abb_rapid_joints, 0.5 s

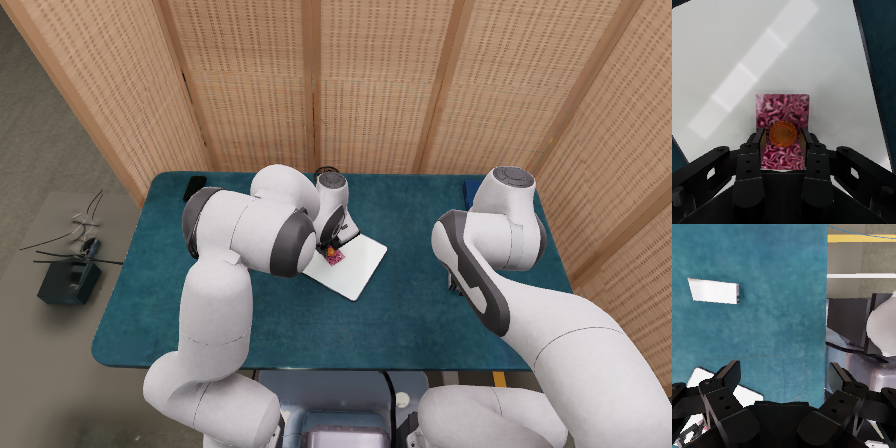R joints 1 -39 0 -155 0 112 45, 316 -247 293, -7 1 -100, -100 -1 7, 85. L joints -17 27 -2 -125 2 152 73, 525 71 33, 0 0 -100, -67 74 0, 35. Camera -148 37 1136, 57 2 -82, 7 -100 3
T_ROB_R: MoveAbsJ [1.1,-39.4,-0.4,-154.9,0.0,111.5,45.3], vmax, fine, tool0;
T_ROB_R: g_MoveTo 84.9;
T_ROB_L: MoveAbsJ [-17.5,27.0,-1.5,-125.3,1.8,152.0,72.8], vmax, fine, tool0;
T_ROB_L: g_MoveTo 34.7;

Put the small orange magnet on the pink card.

T_ROB_L: MoveAbsJ [-17.2,20.1,-1.9,-127.2,1.5,147.0,73.1], vmax, fine, tool0;
T_ROB_L: g_MoveTo 85.0;
